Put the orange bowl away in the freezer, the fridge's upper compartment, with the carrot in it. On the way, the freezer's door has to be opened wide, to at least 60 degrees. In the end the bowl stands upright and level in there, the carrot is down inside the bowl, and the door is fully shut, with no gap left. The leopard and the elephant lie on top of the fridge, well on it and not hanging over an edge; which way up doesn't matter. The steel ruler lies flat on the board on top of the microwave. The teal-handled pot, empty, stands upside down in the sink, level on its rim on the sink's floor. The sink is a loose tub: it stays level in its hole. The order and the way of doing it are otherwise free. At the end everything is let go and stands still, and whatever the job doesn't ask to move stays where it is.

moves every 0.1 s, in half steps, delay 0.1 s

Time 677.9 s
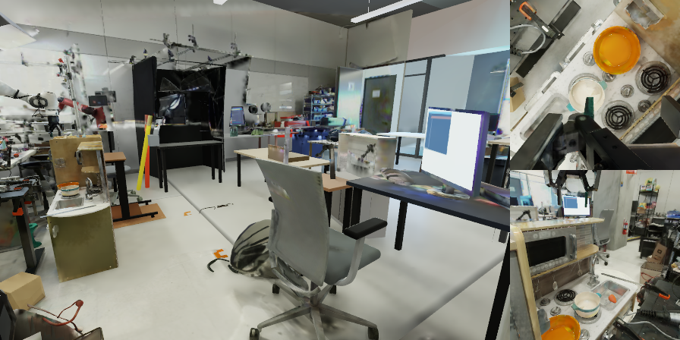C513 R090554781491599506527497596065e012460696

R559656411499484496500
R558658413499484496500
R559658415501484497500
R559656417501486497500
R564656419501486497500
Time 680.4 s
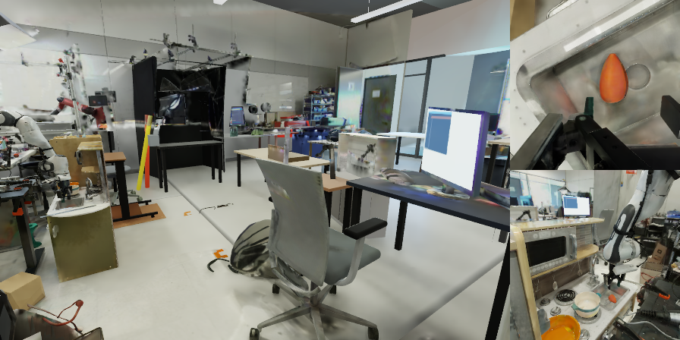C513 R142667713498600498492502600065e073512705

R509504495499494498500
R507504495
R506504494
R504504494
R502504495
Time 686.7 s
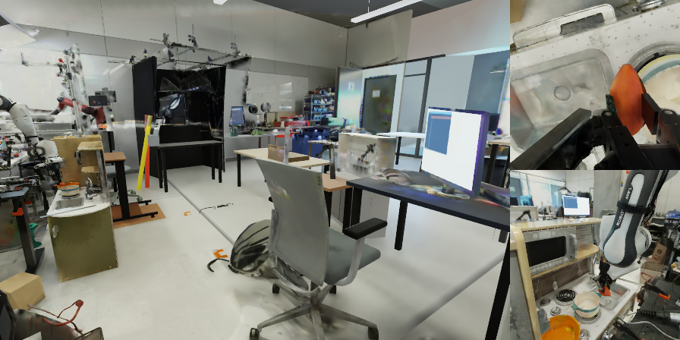C513 R109643746514599497474507596029e046486724

R452532645520494484490
R466534648521486493490
R469538649520480508490
R469542649519474517490
R466548653518470521490
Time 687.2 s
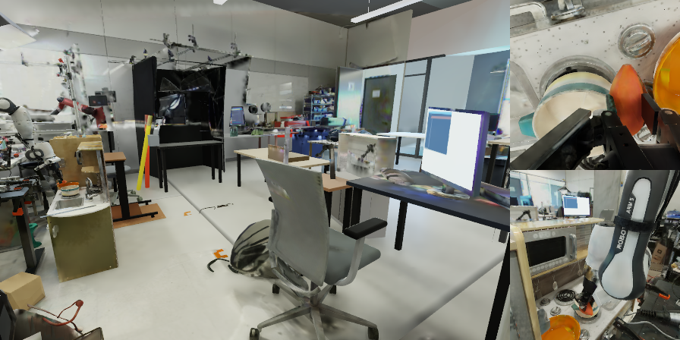C513 R094646773519597511465496594029e041490733

R460554648518466525490
R470574628514472521490
R479590607511478517490
R499600579504486511490
R512604562498490507490
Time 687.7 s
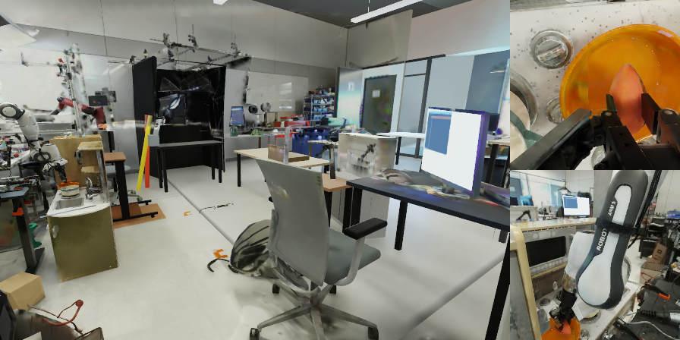C513 R085653796505597524451481585029e051498731

R510586535497496503490
R505566515
R502544506
R506528506
R512520509
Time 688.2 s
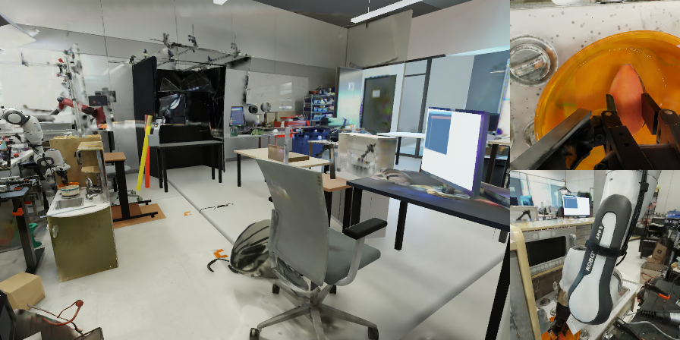C513 R084663799502597524451480585029e055508734

R512518510
R512518509
R512518509
R509518507
R506516504
R503512503
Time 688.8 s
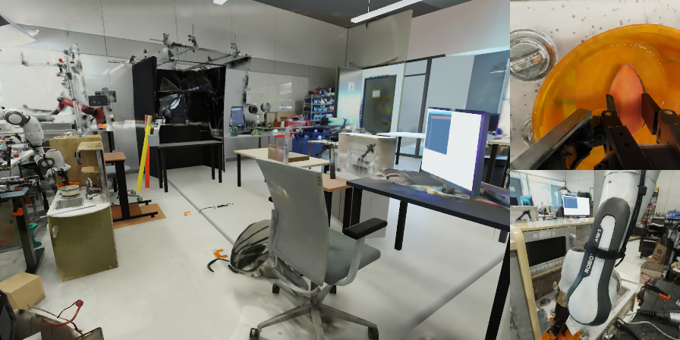C513 R085664800502597524449481584029e055509735

R501506502
hold
hold
R497496497
R497496497
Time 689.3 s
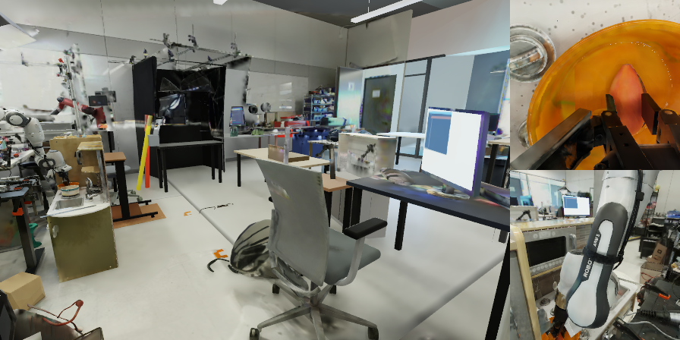C513 R086666801503597524449481584029e055511736

R499496496
R499496496
R499496498
R499496498
R499496498
R499496498
R499496498
R499496498
R499496498
R499496498
R499496498
R499498496
R497498497
R497500497
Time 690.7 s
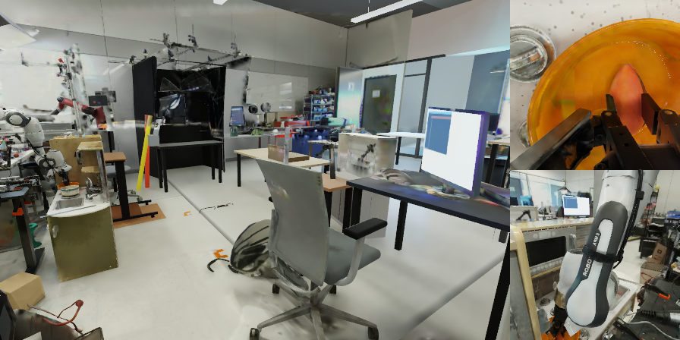C513 R086665801502597523450481584029e055510736

R497500497
hold
R499498498500500500527
R500498500500500500527
R500498500500500500527
R500498500500500500520
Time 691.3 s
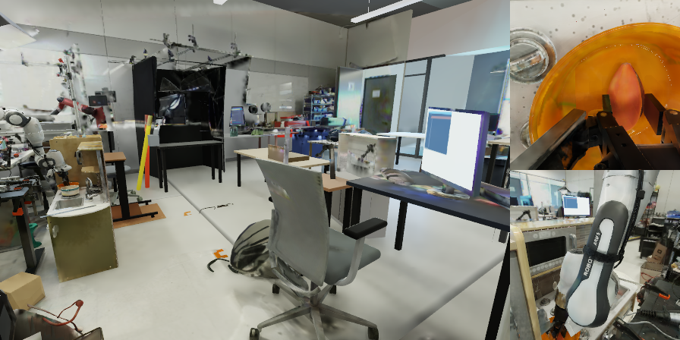C513 R086665800502597523450481584041e055510736

R500500500500500500511
hold
hold
hold
R491466486499502503500
R481434471498502505500
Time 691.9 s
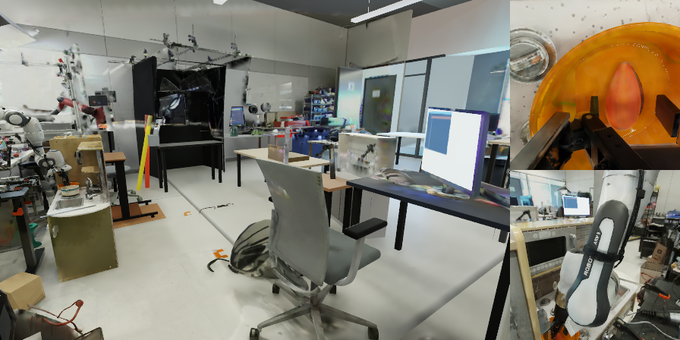C513 R085665800502597523449481584056e055509735

R484396455498504507500
R488370443498504507500
R509384414496518518500
R528410388493530528500
R548430368491542539500
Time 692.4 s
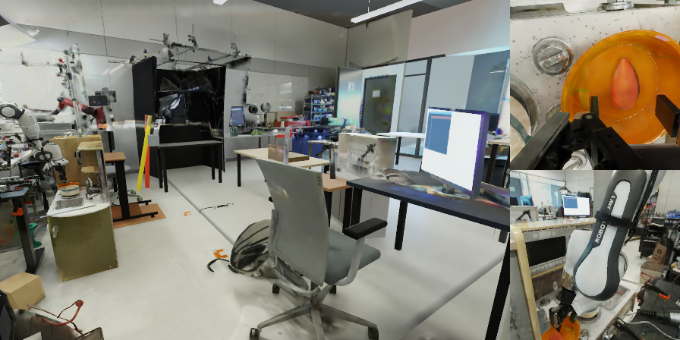C513 R086649791498598521455481587056e053496725

R559442362492548548500
R560444361492554550500
R562442365492558550500
R551432401501568549500
R541420436506578547500
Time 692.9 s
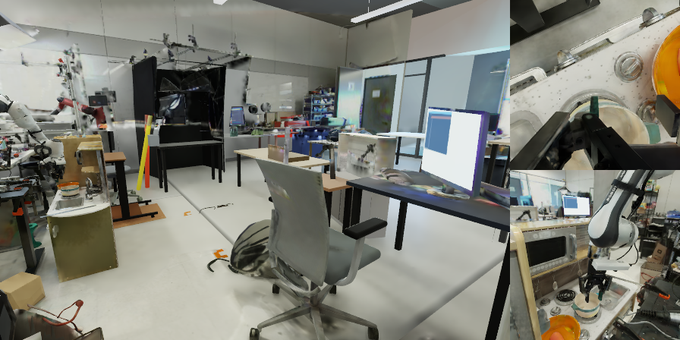C513 R097639761476596515493483598056e057486704

R536428483516590543500
R538436512521596541500
R558486509530598547500
R580532492535598551500
R604572465539594556500
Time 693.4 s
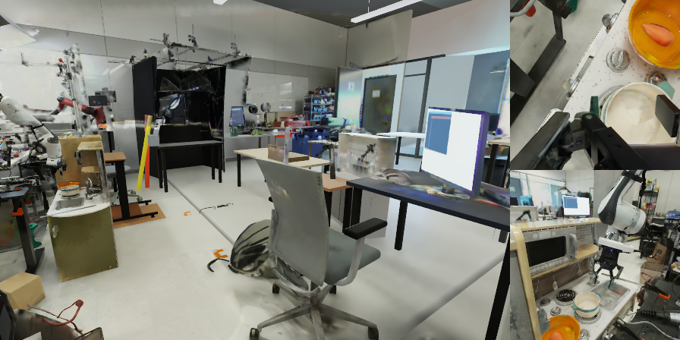C513 R103628752466585540552482583056e058484691

R621598448543590559500
R620594448539578556500
R613580455534568552500
R584560463524554538500
R557546464518544525500
